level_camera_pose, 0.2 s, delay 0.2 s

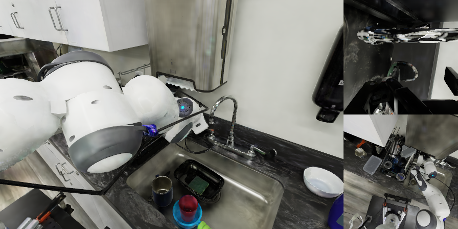R 119 483 782, 26 60 76, 27 -80 54, 67. Camera 742, -2 51 86, 100 4 0
R530621445526560576527420554067

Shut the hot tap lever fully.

R530621446526559576534421551068
